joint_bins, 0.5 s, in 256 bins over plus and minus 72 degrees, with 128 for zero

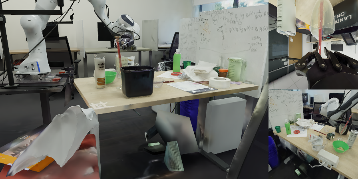R joints -4 39 6 -93 -60 83 137, 556 -226 273, -40 -85 -34, 91 -42 0, 31. Camera 451 -1581 382, 14 95 -27, 99 -14 0

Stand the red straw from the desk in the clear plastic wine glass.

132 129 129 135 132 123 125 85
